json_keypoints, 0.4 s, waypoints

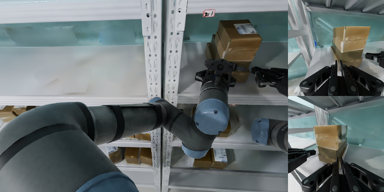R 568 -383 77, 88 38 -27, 40 -92 0, 10. L 572 -242 72, 91 -29 -28, -30 -95 0, 11. Camera 30 -30 514, 68 8 -73, 5 -100 -6
{"right": {"points": [461.8, -429.0, 109.9, 561.6, -369.1, 77.2, 573.6, -396.7, 77.1]}, "left": {"points": [462.1, -207.7, 106.0, 567.1, -257.4, 72.0, 576.6, -227.4, 72.1]}}

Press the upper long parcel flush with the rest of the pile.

{"right": {"points": [452.2, -428.8, 110.2, 544.6, -351.6, 77.7, 571.6, -413.8, 77.5]}, "left": {"points": [453.5, -206.0, 108.6, 553.0, -272.9, 74.7, 573.3, -208.7, 74.6]}}
